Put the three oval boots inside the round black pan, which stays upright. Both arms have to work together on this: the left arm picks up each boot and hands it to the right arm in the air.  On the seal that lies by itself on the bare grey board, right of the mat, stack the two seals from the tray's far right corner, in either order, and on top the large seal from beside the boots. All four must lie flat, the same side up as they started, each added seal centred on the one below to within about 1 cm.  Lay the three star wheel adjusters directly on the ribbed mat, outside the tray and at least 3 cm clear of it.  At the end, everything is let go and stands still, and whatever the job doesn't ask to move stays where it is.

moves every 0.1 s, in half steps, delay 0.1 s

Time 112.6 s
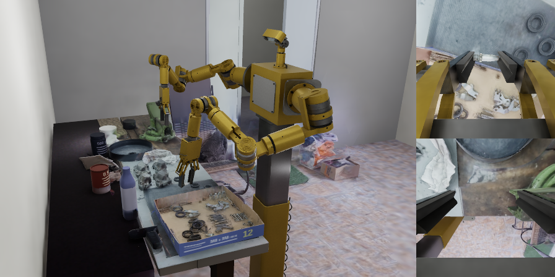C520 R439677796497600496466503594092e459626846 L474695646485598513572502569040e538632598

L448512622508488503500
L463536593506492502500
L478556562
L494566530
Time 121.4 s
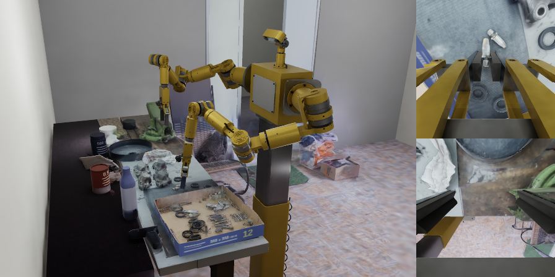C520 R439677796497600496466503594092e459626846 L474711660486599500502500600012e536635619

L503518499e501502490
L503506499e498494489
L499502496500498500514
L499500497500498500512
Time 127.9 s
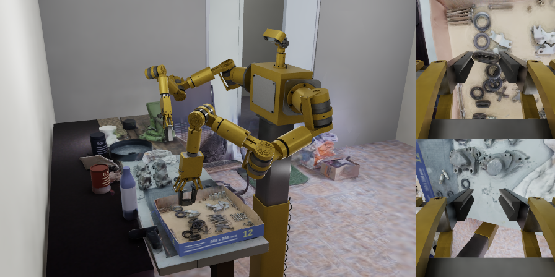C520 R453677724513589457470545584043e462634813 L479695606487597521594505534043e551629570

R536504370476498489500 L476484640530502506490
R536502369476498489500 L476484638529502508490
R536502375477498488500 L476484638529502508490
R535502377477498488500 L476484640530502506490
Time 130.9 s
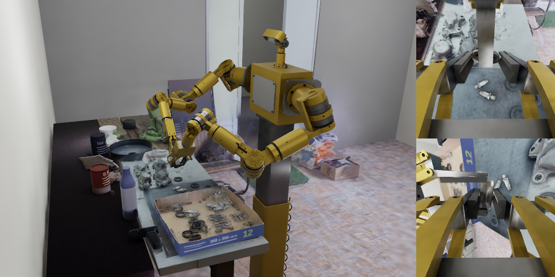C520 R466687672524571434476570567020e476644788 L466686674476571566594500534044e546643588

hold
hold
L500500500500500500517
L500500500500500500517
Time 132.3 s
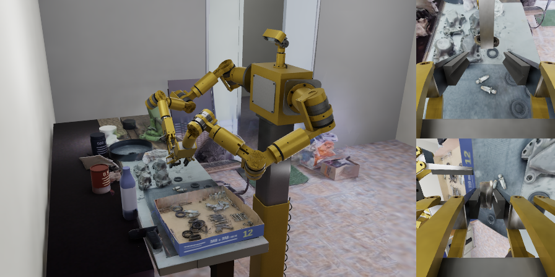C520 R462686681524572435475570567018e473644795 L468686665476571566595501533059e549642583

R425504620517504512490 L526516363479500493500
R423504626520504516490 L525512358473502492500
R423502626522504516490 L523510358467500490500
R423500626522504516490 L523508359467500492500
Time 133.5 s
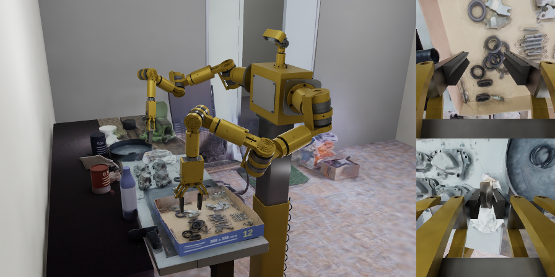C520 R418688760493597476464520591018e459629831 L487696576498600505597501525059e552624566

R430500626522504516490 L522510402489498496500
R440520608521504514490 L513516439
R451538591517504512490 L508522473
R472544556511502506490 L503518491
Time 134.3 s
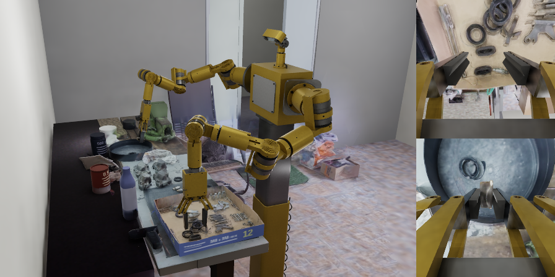C520 R403698786481598493466500594018e460629843 L490701562500600500596500526059e555624563

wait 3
R500506500 L500508500500504500500
R500514500 L499514502500506500500
R499536497 L499532502500508500500
R499554496 L499548502500510500500
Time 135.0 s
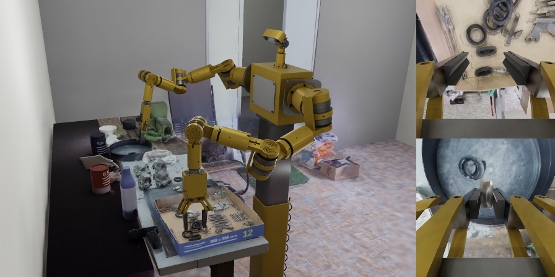C520 R403701786480598493465500594018e460631843 L490704562499600500598501522059e555625563

R503556497 L504548501
R503552497 L504544499
R503536499 L504528501
R504522499 L504516501
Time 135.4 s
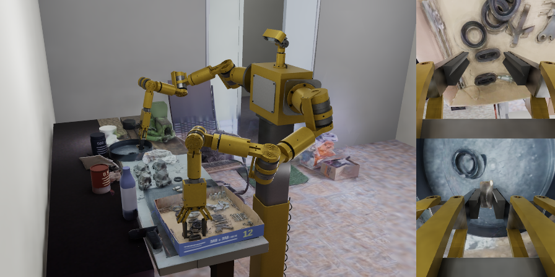C520 R403711785480598493466500594018e462634843 L490713562500600500598500520059e556629564

R502510501 L500508500500500500475
R502504501 L500502500500500500475
R500502500500502500526 L500500500500500500483
R500502500500502500526 L500500500500500500492
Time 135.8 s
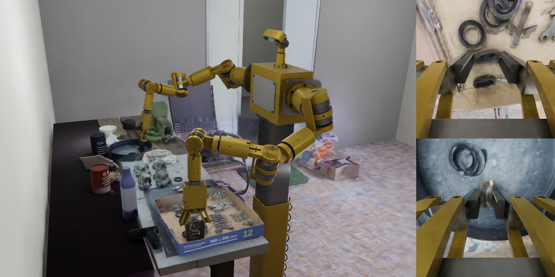C520 R403712785480598493466500594022e462635843 L490713562500600500598500520043e556629564

R500500500500500500521 L500500500500500500492
L500500500500500500492
hold
hold
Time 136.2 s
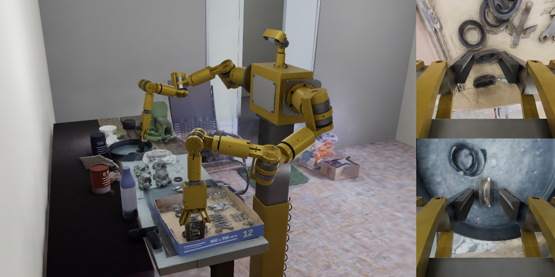C520 R403712785480598493466500594042e462635843 L490713562500600500598500520043e556629564

R502486501 L500492500
R506472502 L500484500
R511438504 L500462500
R515404505 L497442501
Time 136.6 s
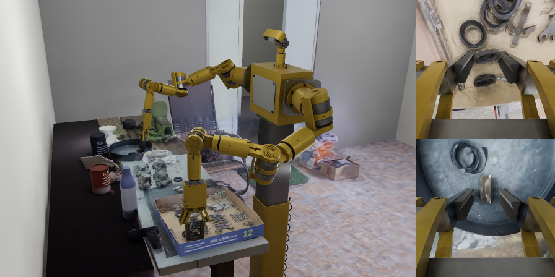C520 R406707786482598494466499594042e461633843 L490710562500600499598500520043e556628564

R518396498 L491448520
R520402490 L487460538
R530434451497498501500 L481470576502500501490
R541464415496498499500 L474478610504500501490
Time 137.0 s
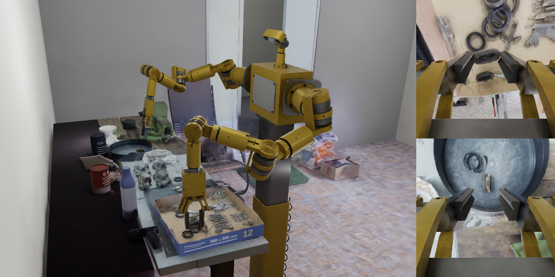C520 R410688783481598493467500594042e459627840 L488701570500600499598500522043e553625566

R554480385487498493500 L468480631513500505490
R563486372481496489500 L469480640521498506490
R565488370478494486500 L469480640525498507490
R565488370476496485500 L469480640529498508490
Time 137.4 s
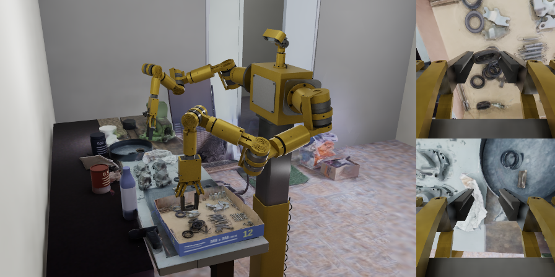C520 R423685758489598482465513593042e458628827 L482697598496599513597501524043e548626573

R567490373476496483500 L472482639531496509490
R569488372476496483500 L473482637531496509490
R569488372476496483500 L473482637531496509490
R569490372476494483500 L474482637531496509490
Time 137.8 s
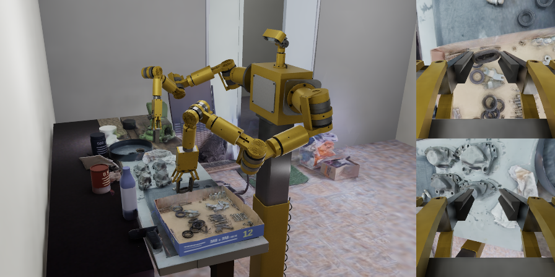C520 R436682731500593464466534588042e461631815 L475692628488593535596502528043e546631578

R568490374474496482500 L474482637531496509490
R570490374474496482500 L474482639531496509490
R570492374476496483500 L477484636531496507490
R570490374476496483500 L478484632531496507490
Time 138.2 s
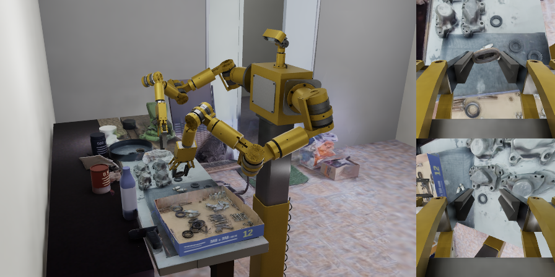C520 R450680704512584447470554578042e465636803 L468688657480581556595502532043e546638584

R568490382476496483500 L483488602523498506490
R565492389478496484500 L490494575518498504490
R546496423485498488500 L496496541510498501490
R531496454490498492500 L502502513
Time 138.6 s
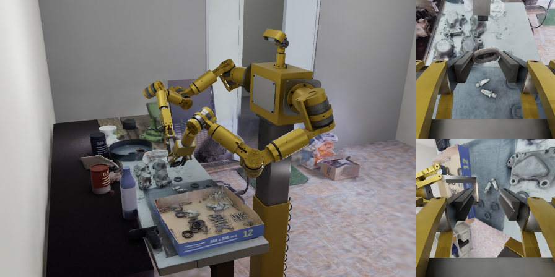C520 R462677681522573435475569568042e471640794 L466686674476571566594500534043e546643589

R516498480
R504500495
hold
hold
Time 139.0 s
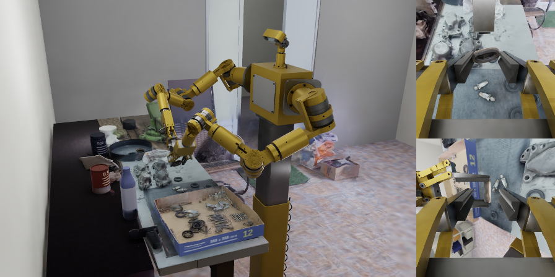C520 R463678679524571434475570567042e473642792 L466686675476571566594500534043e546644589

hold
R501506496
R505510491
R511522481
R515534471
R516532474
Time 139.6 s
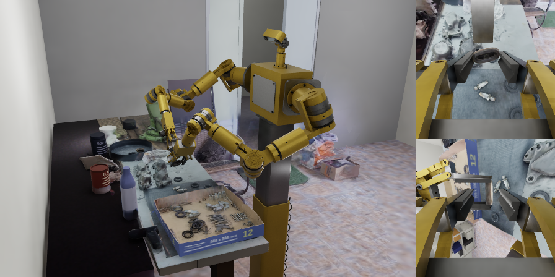C520 R465681675523571433476571566042e474643790 L466686675476571566594500534043e546644589

R514526478
R510516484
R507508492
R503504499500500500463
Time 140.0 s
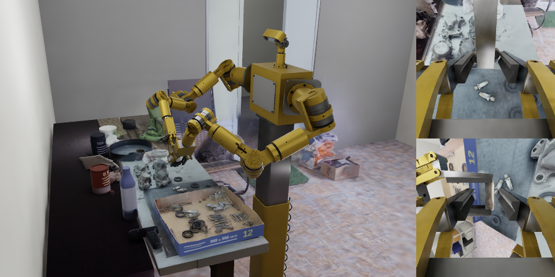C520 R467685671524571433476571566042e476644788 L466686675476571566594500534043e546644589

R500502500500500500463
R500502500500500500475
R501500498500500500493
R500500500500500500493
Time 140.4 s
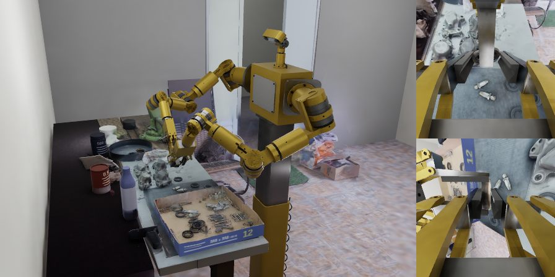C520 R466686672524571434475570567013e477644788 L466686674476571566594500534043e546644589

R500498500500500500493
L500500500500500500518
R500500500 L500498500500500500518
L500498500500500500514
hold
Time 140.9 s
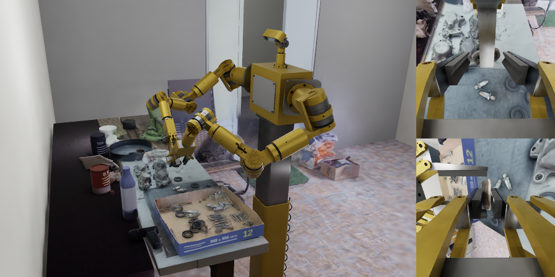C520 R467686672524571434475570567013e477644788 L466686674476571566594500534059e546644589

hold
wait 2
R495500507 L503502491
R493500514 L504502482
R472500548502502501490 L511506445
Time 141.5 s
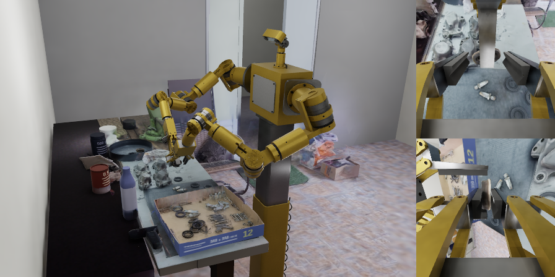C520 R466685672524571434475571566013e475644790 L466685673476571566594500534059e548644587

R452502581504502501490 L520510409
R433506606511502506490 L524514379489496496507
R424508619516504510490 L526516363482492491507
R420504624519504513490 L525512358476490491505
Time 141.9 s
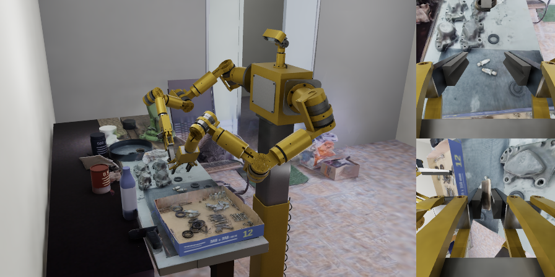C520 R456687693521576439473565571013e470644801 L471689651477576561594499535063e552643578

R420502624520504516490 L526512356472488490500
R422500625520504516490 L527510359470488489500
R422502625519504513490 L527510359470488489500
R420502624519504513490 L527508359470490489500
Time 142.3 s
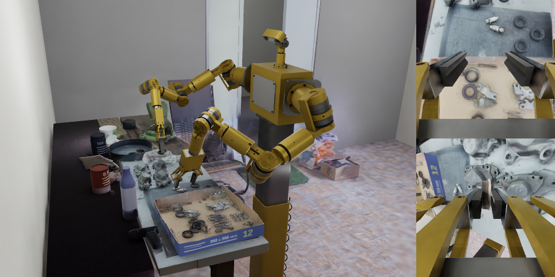C520 R440687719512586450469551580013e464638813 L478691621480589541590500543064e555636569

R422500625520504516490 L527510359470488489500
R422498623520504516490 L526510361472488490500
R422500623521504514490 L529510360472490490500
R424500624521504514490 L529510360471488487500
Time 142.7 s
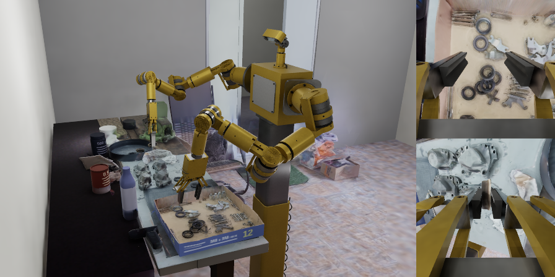C520 R424688745502593464465535587013e460632825 L484694591486597519587503549064e557631564

R426498624519504513490 L530510362471488487500
R425498626519504513490 L528508368476490491500
R425500626521504514490 L527510370479492493500
R426500624521504514490 L523514400487494495500
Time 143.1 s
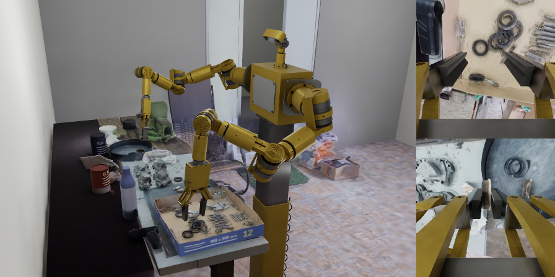C520 R409688771492597478464518592013e458626835 L490697562493600499584507554064e559627560

R429502623519504513490 L516514431494496498500
R439520606517504512490 L509518463
R449536590516504510490 L505522487
R472544556511502506490 L503516497
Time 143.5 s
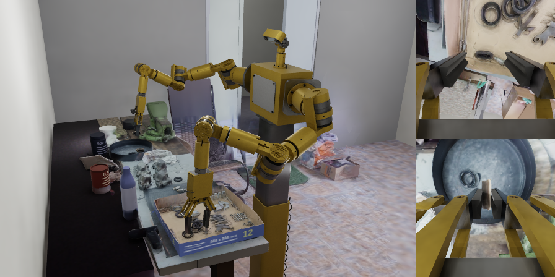C520 R395691793482598491465502594013e458624843 L492700553494600496583507556064e561626558

R491546524 L503506499
R498530512
R500512506
hold
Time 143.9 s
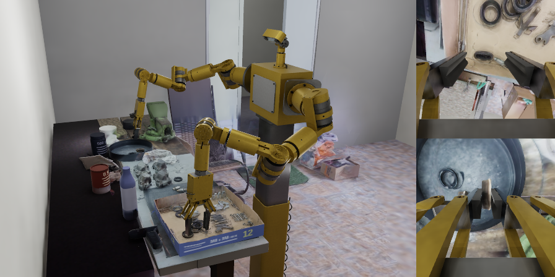C520 R393697797481598493465500594013e459626845 L492700553494600496583507556064e562627558

hold
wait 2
R502508501 L501508498
R502516501 L499514497500498500500
R502536501 L499532496500496500500
